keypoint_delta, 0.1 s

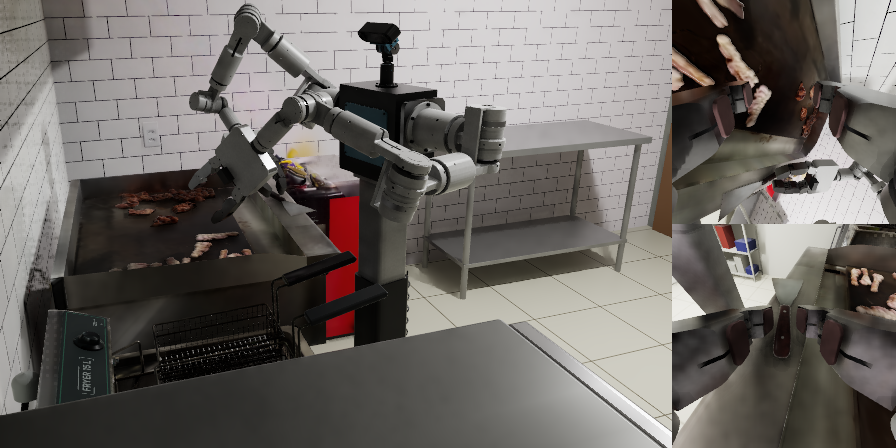R -204 628 2045, 50 54 -68, -81 0 -59, 46. L -372 561 1727, -60 67 43, -55 -74 39, 102. Base. Camera 1069, 0 34 94, 100 0 0

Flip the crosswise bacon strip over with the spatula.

R502508501499497497506499502 L500500500500500499500500499 B500500500
